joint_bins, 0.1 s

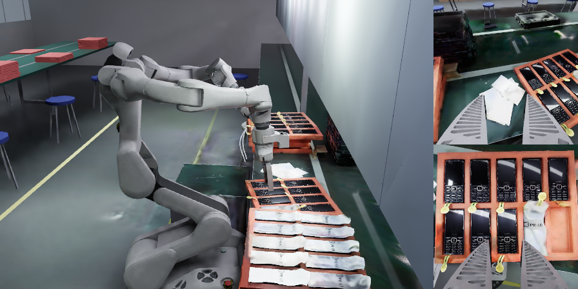R joints 10 -52 -102 -83 155 -57 -61, 307 -253 100, 14 0 -99, 2 -100 0, 63. L joints 24 55 53 -119 -124 51 62, 354 86 210, 63 -25 -74, -37 -93 -1, 81. Base. Camera 24 -1743 815, 5 94 -34, 100 -5 0

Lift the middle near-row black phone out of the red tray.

128 128 128 128 128 128 128 132 128 128 128 128 128 128 128 172 129 128 128
